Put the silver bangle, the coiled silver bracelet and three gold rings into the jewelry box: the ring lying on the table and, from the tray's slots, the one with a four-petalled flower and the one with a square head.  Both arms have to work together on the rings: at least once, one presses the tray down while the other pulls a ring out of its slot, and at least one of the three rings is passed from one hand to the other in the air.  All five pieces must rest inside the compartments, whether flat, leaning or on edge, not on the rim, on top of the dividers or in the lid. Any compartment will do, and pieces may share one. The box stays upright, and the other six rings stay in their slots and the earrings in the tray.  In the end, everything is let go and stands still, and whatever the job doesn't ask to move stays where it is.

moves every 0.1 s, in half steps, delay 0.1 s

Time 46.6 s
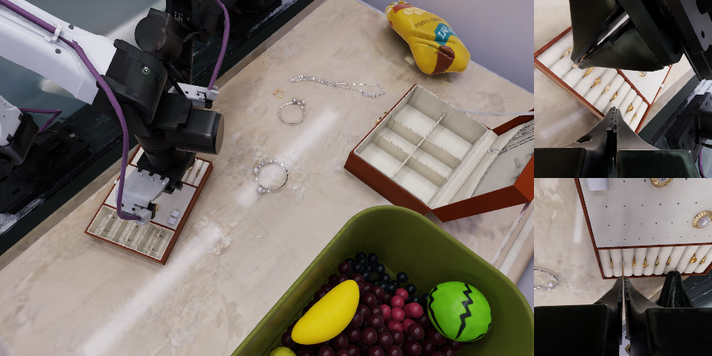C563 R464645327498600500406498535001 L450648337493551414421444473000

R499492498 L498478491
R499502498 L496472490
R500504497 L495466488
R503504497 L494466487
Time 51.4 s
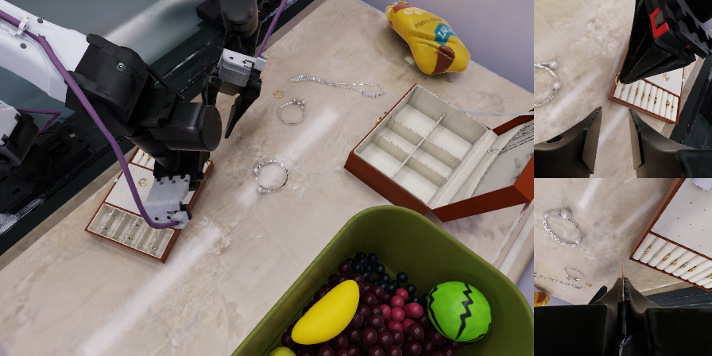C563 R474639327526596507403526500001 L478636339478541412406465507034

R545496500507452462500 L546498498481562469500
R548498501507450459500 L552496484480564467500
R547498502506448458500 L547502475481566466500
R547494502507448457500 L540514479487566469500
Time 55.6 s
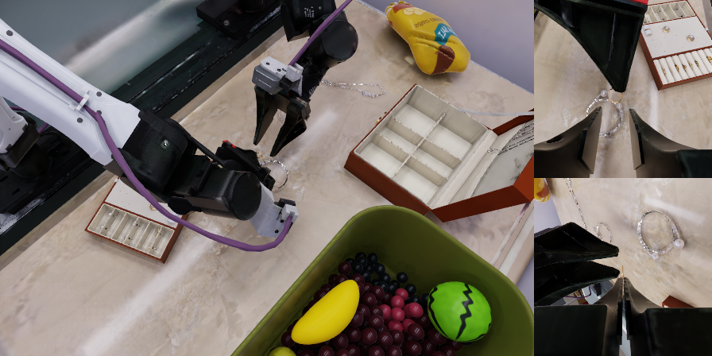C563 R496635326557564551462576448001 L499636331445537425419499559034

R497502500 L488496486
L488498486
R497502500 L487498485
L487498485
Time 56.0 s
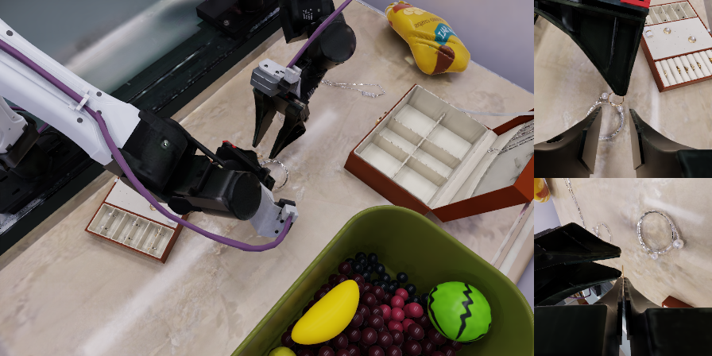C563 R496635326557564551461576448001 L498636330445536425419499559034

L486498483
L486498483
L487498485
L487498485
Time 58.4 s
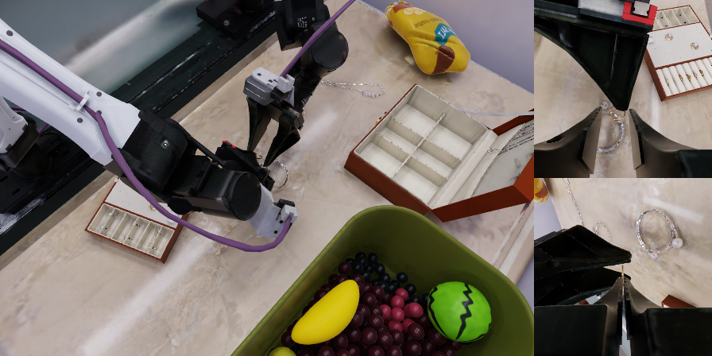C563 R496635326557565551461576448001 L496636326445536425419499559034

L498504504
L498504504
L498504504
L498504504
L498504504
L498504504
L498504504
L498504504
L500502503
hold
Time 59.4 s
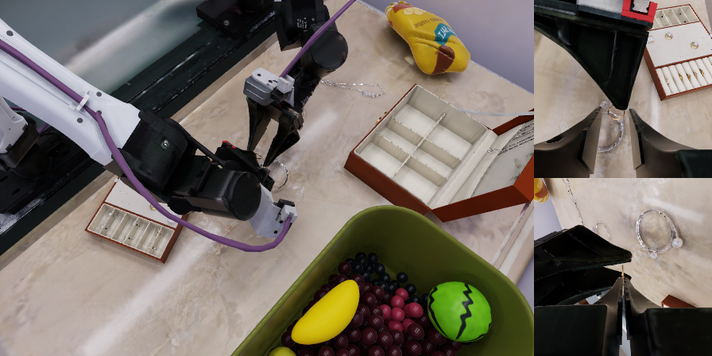C563 R496635326557565551461576448001 L496637326445536425419499559034

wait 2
L500500500500500500495
L500500500500500500495
L500500500500500500492
L500500500500500500492
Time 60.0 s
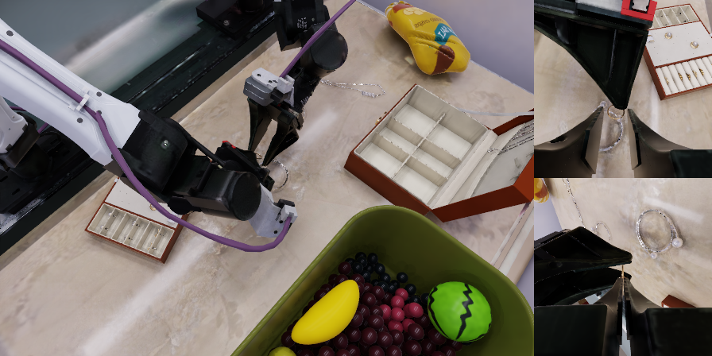C563 R496635326557565551461576448001 L496637326445536425419499559029

L500500500500500500492
L500500500500500500492
L500500500500500500492
L502498499500500500492
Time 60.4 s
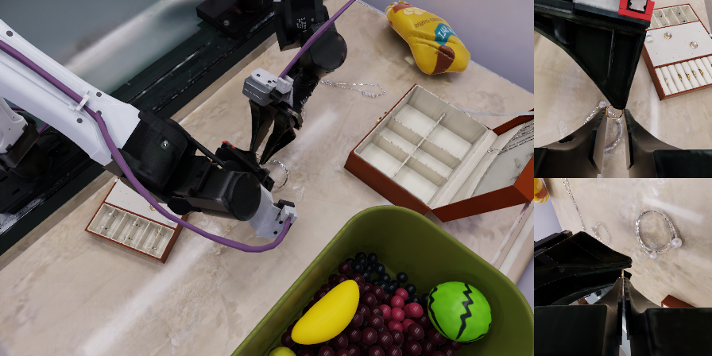C563 R496635326557565551460576448001 L495637326445536425419499559020

L500498500500500500492
L500498500500500500495
L500498500500500500506
hold
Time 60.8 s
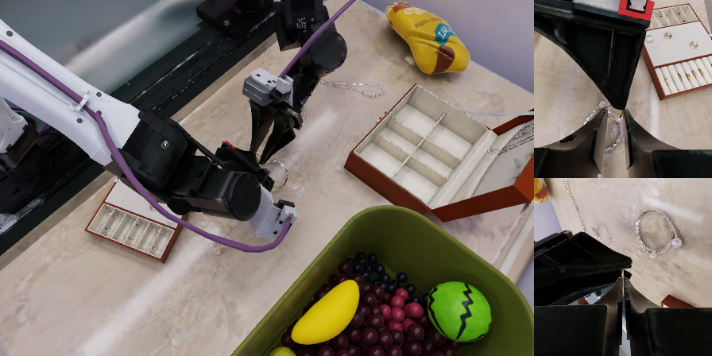C563 R496635326557565550460576448001 L495637326445536425419499559020

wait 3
R500500500502500499514
R500500500502500499512
R500500500502500499510
R503498503
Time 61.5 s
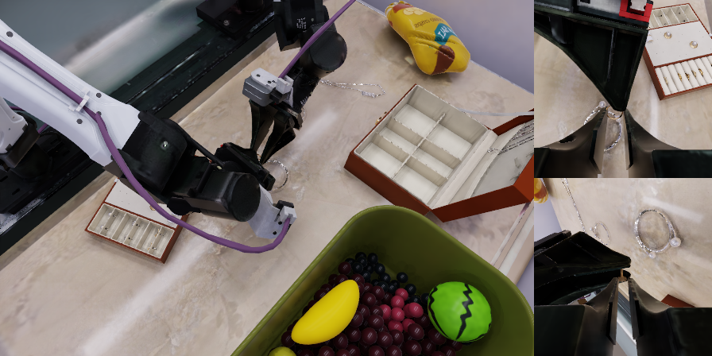C563 R496635326557565550460575448012 L495637327445536425419499559020

R503496503
R501496502
R503496500
R503496500
R482480489500508506500
R463466476499518514500
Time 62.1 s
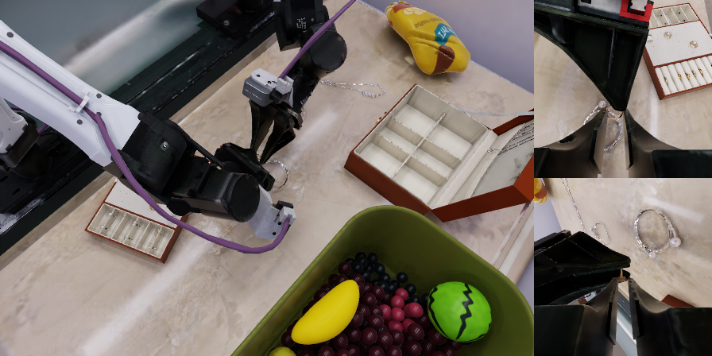C563 R496636326557565551460576448012 L495637327445537425419498559020

R442464476497528524500 L510482505506488500500
R431472478495538534500 L518466511511478501500
R423498493494544542500 L534458515520464501500
R419522504495548549500 L547452518523456502500
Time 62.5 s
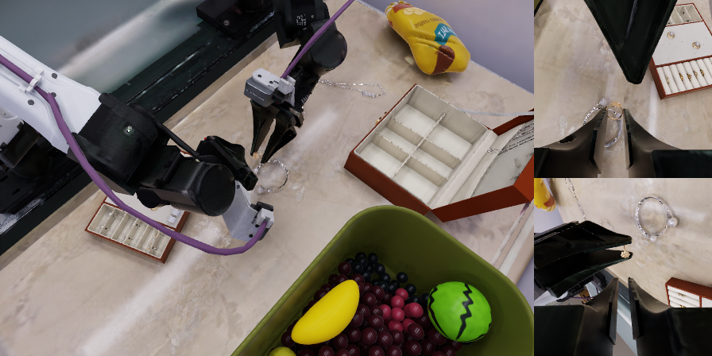C563 R490628323560567544451574453012 L496636327449539423416497555020

R417536511495550552500 L563470517527450503500
R419538517495550552500 L574488515531446505500
R421536518494550551500 L586496510534444505500
R421536516492550549500 L596488507532442504500
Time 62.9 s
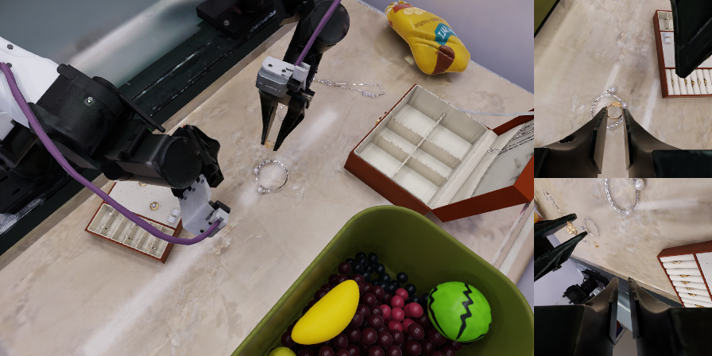C563 R478630326554578532430562466012 L503632330464548420407491536020

R418536513491552550500 L597480506528442502500
R415538512491552550500 L594478508528442502500
R414538511489552552500 L593482512528442502500
R411540511489552552500 L591482514528442502500
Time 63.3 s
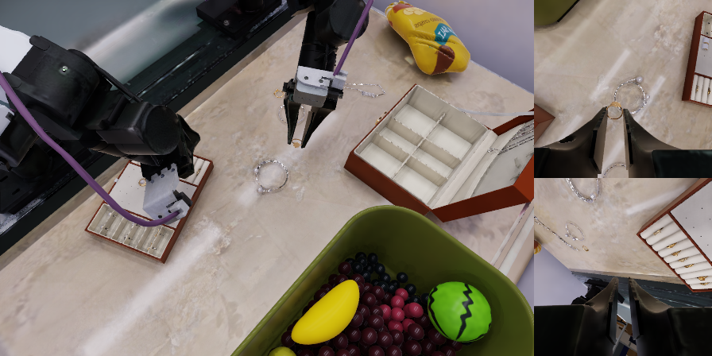C563 R468632331545587522415549481012 L515631331484559421401486510020

R410538509490554553500 L591486514530442501500
R406540507489554554500 L590494515531442502500
R405538506488554553500 L588504516532442504500
R405540506486554554500 L588514522536440505500
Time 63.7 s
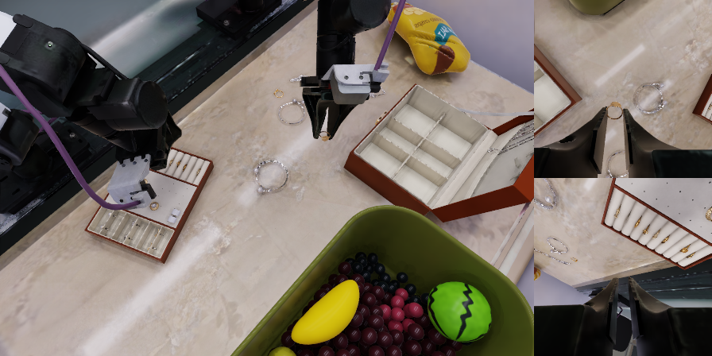C563 R459634335532594513405532500012 L526626331504568426402487484020

R411550501486554554500 L588518525536440505500
R418560497486554554500 L588514525536440505500
R434570488485548550500 L585516525535440504500
R447574485484542546500 L580520526535440504500
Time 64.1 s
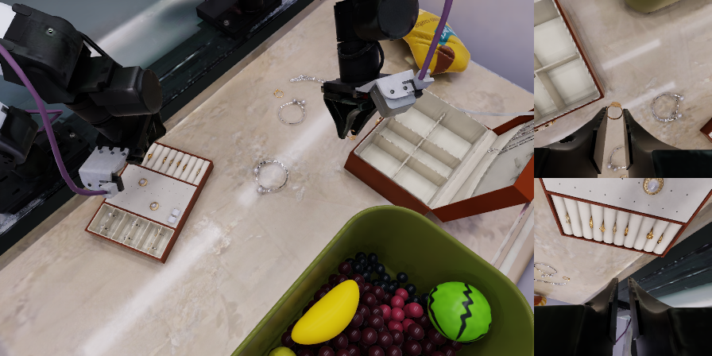C563 R450639339516598508403514521012 L537626332519577440410490458020

R462558480483528536500 L580536526532448504500
R469538479484518524500 L576544524530456504500
R477520480485508516500 L572548522524464503500
R479516481486504515500 L560540520520472501500
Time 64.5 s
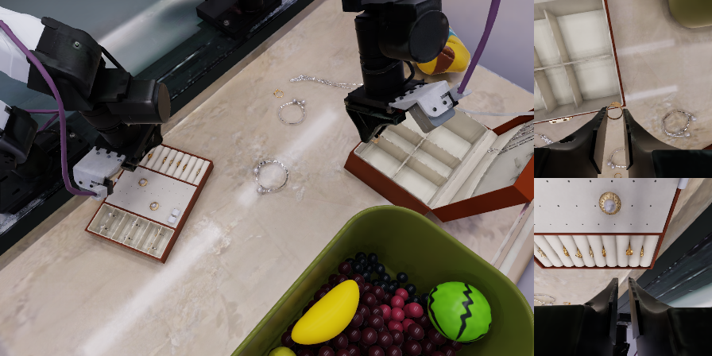C563 R446645339504600506406502534012 L547629332529584455421495439020

R479514481488500513500 L547532515513480500500
R479514481488500513500 L539524509510486499500
R481512484488500510500 L535522504507488499500
R482508489491500511500 L535522501506488498500
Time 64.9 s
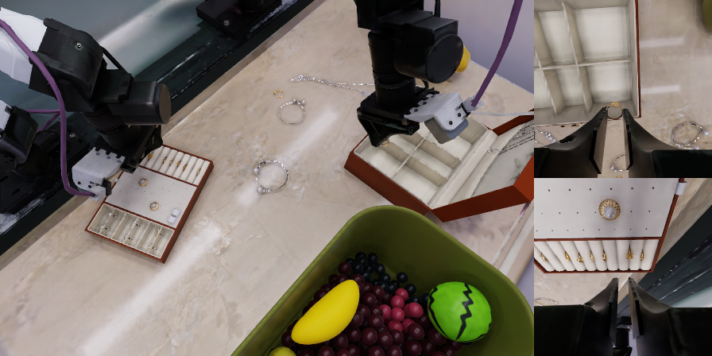C563 R446646338503600503406502535012 L552633334531587463426497432020

R486504493494498508500 L532522504506490498500
R489502496497500505500 L530520504506490498500
R496500498 L533518501506490498500
L533518501503490497500
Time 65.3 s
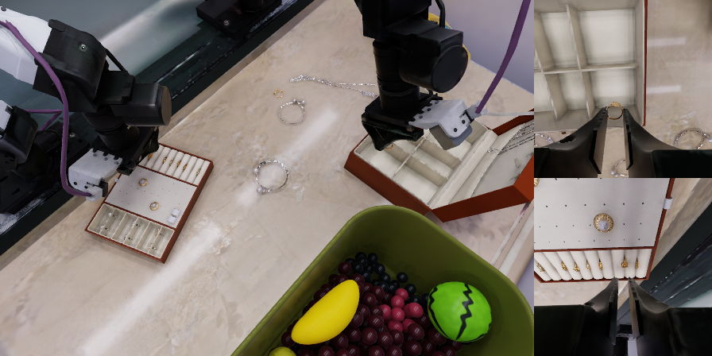C563 R444647336499600499406499535012 L554636333532588465428498431020

L527516503504492499500
R503498503 L522512507504492499500
R503498503 L520508504503494497500
R503498503 L518506503503494497500
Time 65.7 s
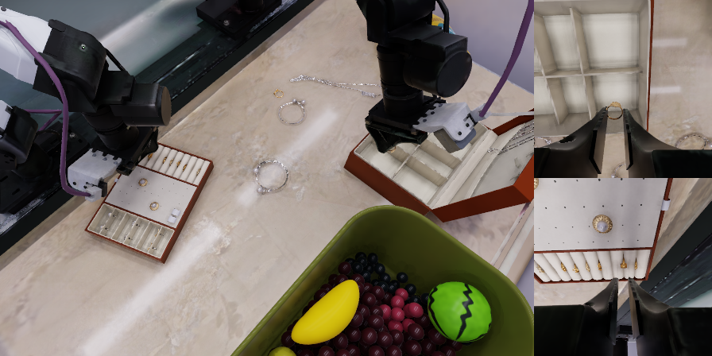C563 R444647336498600499406499535012 L556637333532588465429499430020

L518506503503494497500
L518506503503494497500
L515506505503494497500
L511506506
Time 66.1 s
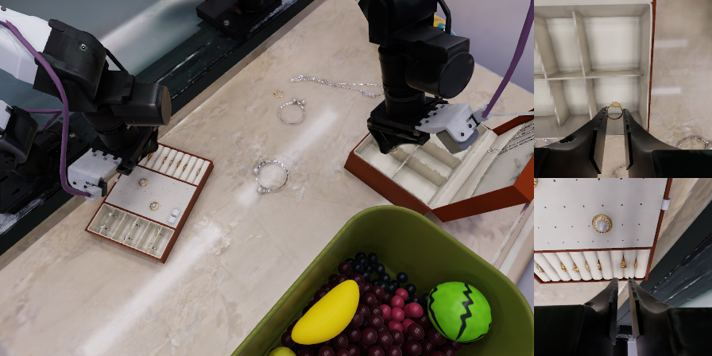C563 R444647336498600499406499535012 L557637333533588466430499429020

L505504506
hold
hold
hold
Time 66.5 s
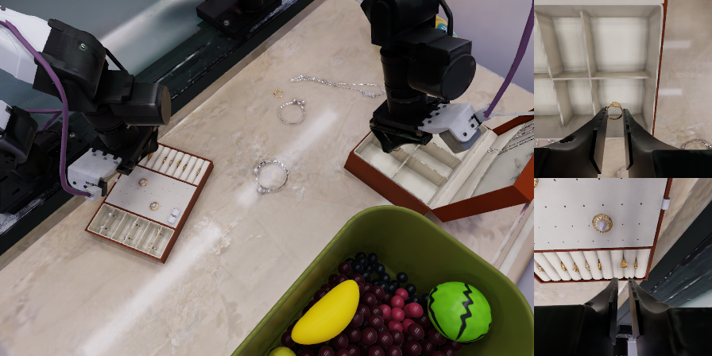C563 R444647337499600499406499535012 L558638334534588468431501428020

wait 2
L490506501
L479512503
L479512503
L481510503
L489502496
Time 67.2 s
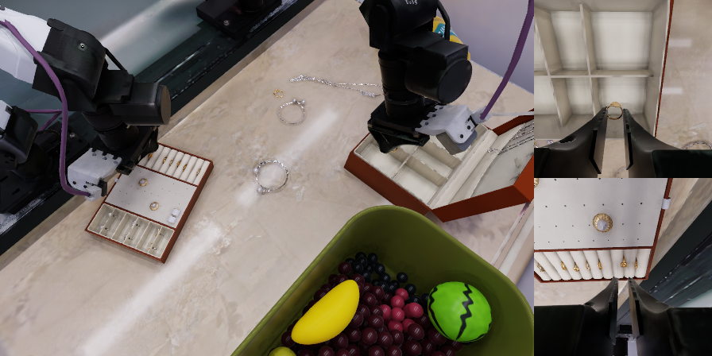C563 R444647337499600499406499535012 L558640335534589470432501427020

L492502491
L494520487
L497534484
L495542485
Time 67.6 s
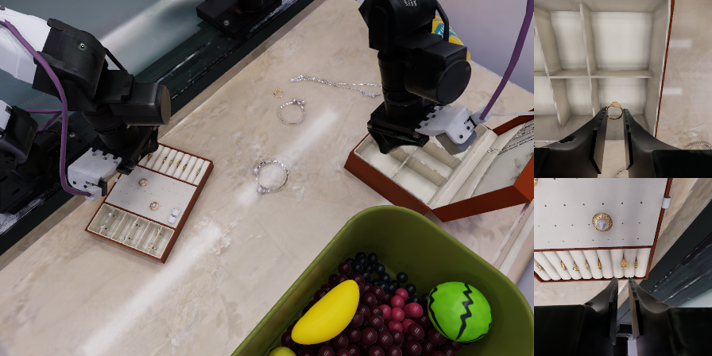C563 R444647337499600499406499535012 L558640334535588469432501427020

L494550490
L491550492
L492544494
L491536492
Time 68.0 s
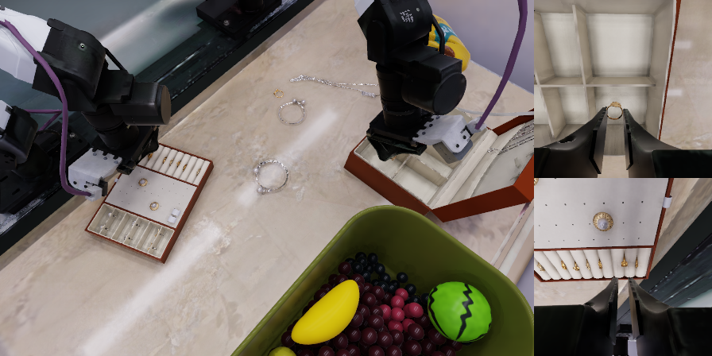C563 R444647337499600499406499535012 L559645333535588469432501427020

L492534491
L492532491
L494534490
L492532491
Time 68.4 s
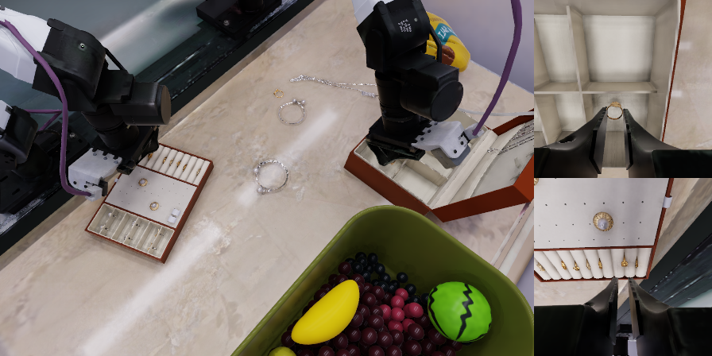C563 R444647337499600499406500535012 L559648332535588468432500427020

L493524492
L492516494
L492510494
L492508494
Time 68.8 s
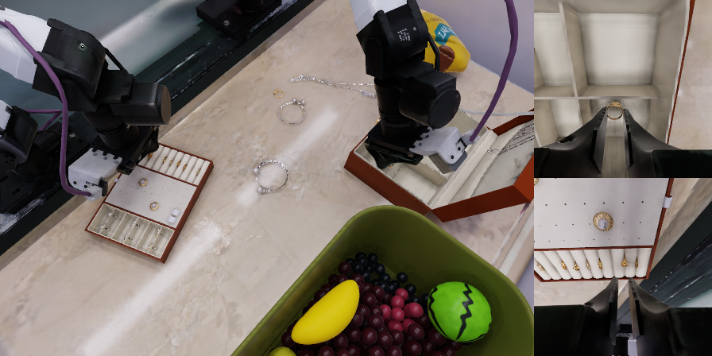C563 R444647337499600499406500535012 L559651332534589469432501427020

L490508495
L490510495
L492510497
L492508499
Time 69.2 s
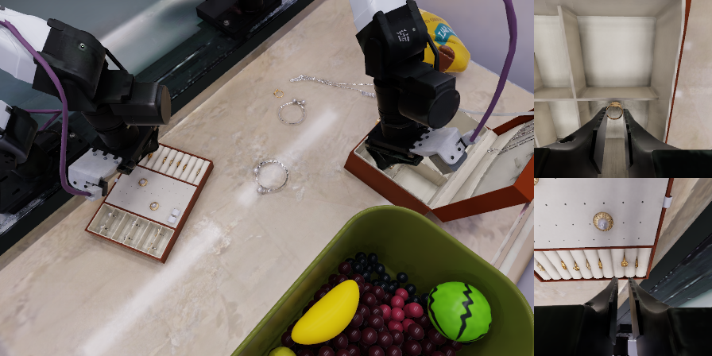C563 R444647337499600499406500535012 L559651332535588468432500427020

L494504500
hold
hold
hold
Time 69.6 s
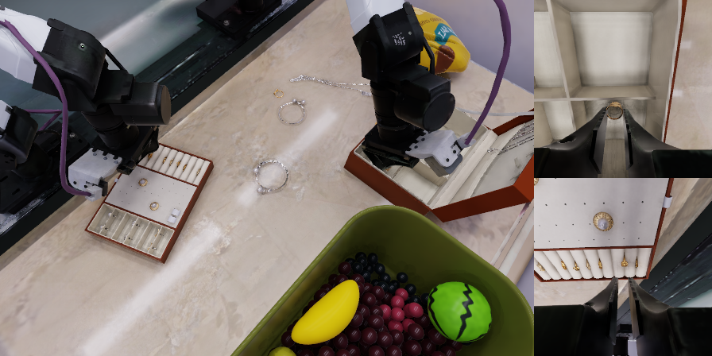C563 R444647337499600499406500535012 L558652331535588468431500427020

L501500502500500500514
L501500502500500500510
L501500502500500500508
hold
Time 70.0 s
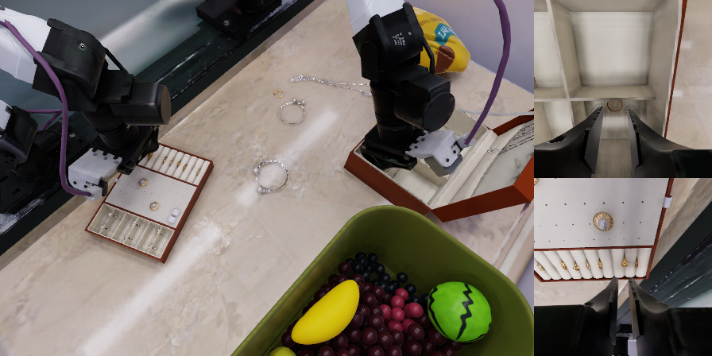C563 R444647337499600499406500535012 L558652331535588468431500427031

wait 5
L496462501497508497500
L494426502496514495500
L474394504492526491500
L457364505485536486500
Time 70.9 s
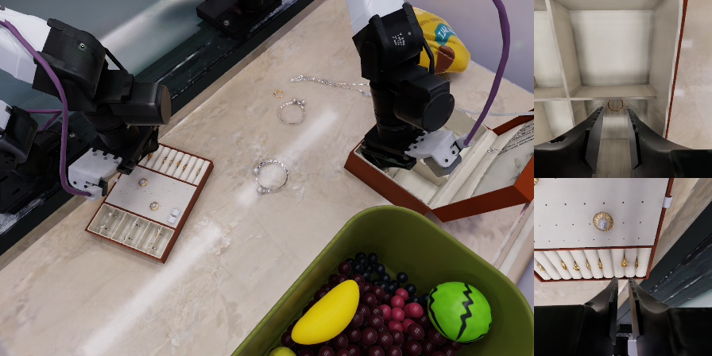C563 R444647337499600499406500535012 L558651332534588468430501429030

L447368503480546480470
L444392496477554480470
L444430487476558478482
L447458485476558478500
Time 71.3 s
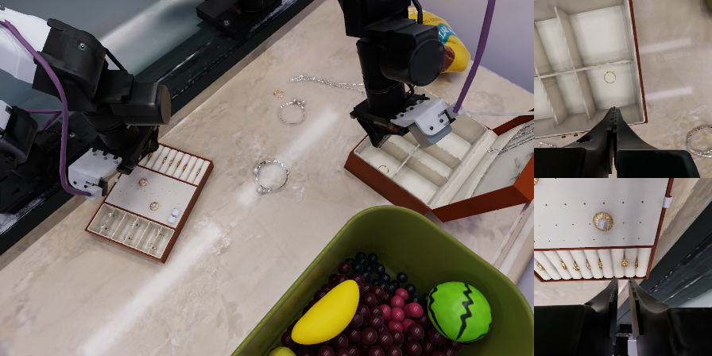C563 R444647337499600499406500535012 L551637334534584457418503443000

L442470484475560477500
L438460477471560475500
L436448468466562473500
L435442464464562473500
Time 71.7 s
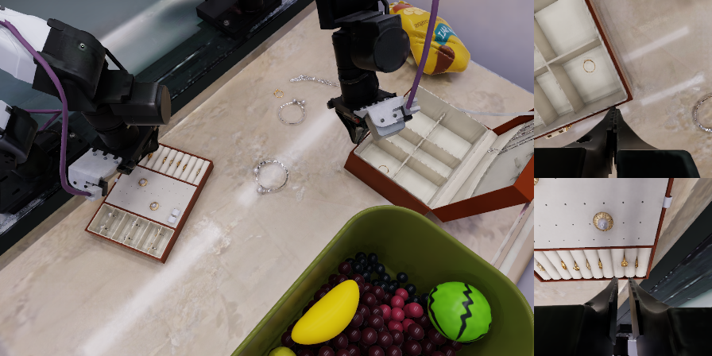C563 R444647337499600499406500535012 L542640338526580446407507464000

L434446467464562473500
L433452471464562473500
L431454472465562475500
L430454471465562475500
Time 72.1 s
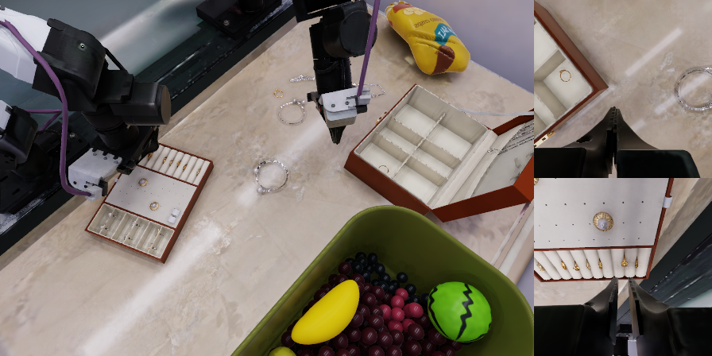C563 R444647337499600499406500535012 L532640337517572433401513489000

L430450471465562475500
L427452473464562473500
L424452476463562476500
L422454477463562476500
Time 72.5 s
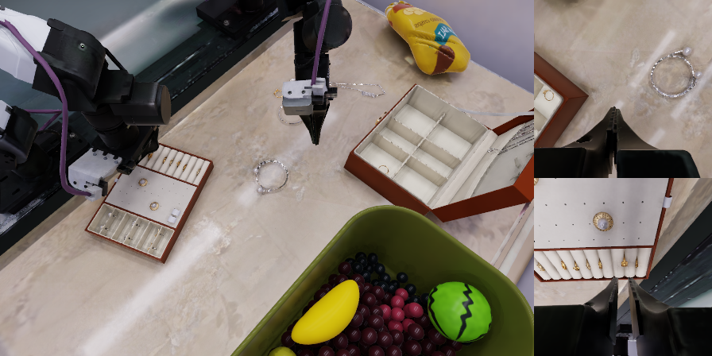C563 R444647337499600499406500535012 L522640337504564424403522513000

L415454478465562478500
L408456479465560478500
L398458483469552479500
L395458485471542485500
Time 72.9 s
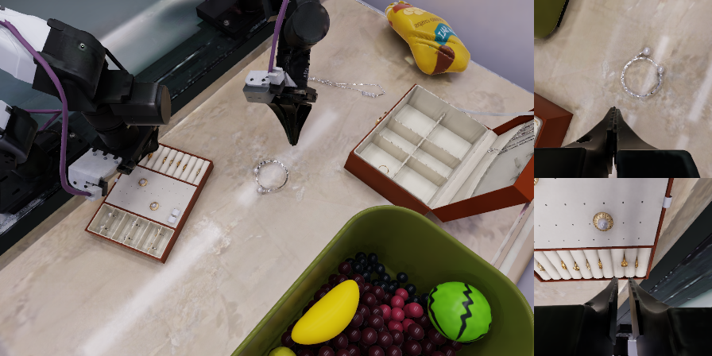C563 R444647337499600499406499535012 L510640337489558419412532534000

L395460485474534488500
L422458486477526491500
L426462488479520491500
L428466491479518491500
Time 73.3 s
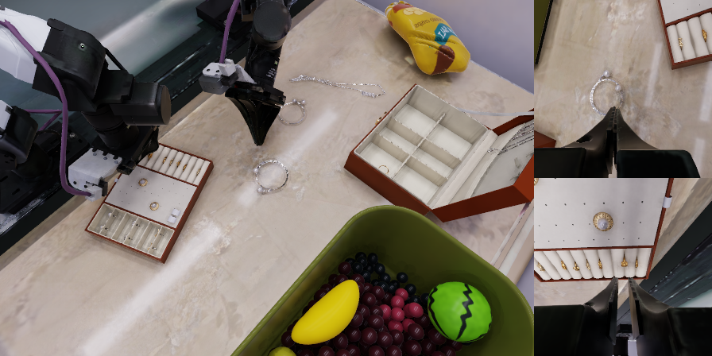C563 R444647337499600499406499535012 L494640337477553419420538547000

L417470493481518490500
L430470492482516492500
L431468491481514493500
L431470491481514493500
